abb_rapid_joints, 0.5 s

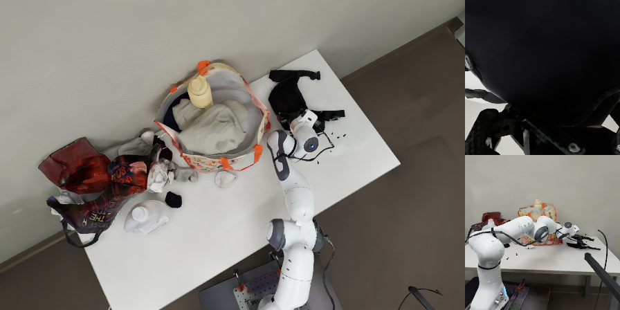R joints -34 76 11 -45 25 166 -47, 830 -458 55, 73 -17 -66, 22 98 -1, 88. Camera 347 59 1599, 24 -10 -97, -39 -92 0
MoveAbsJ [-34.1,76.0,10.9,-45.5,25.4,166.1,-47.2], vmax, fine, tool0;
g_MoveTo 88.2;

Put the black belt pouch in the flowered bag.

MoveAbsJ [-34.6,76.9,11.1,-44.6,25.0,165.3,-46.6], vmax, fine, tool0;
g_MoveTo 88.3;
